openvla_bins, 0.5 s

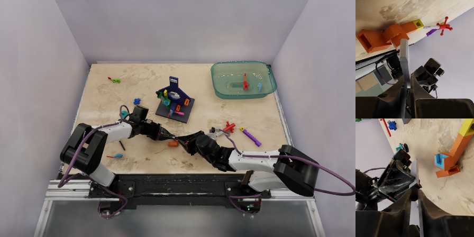R 14 94 920, -51 -39 76, 23 79 56, 12. L -29 84 946, 80 24 54, 31 -95 -4, 6. Camera 954, 0 -48 -87

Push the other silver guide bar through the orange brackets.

129 128 129 128 128 128 0 128 128 128 128 128 128 59
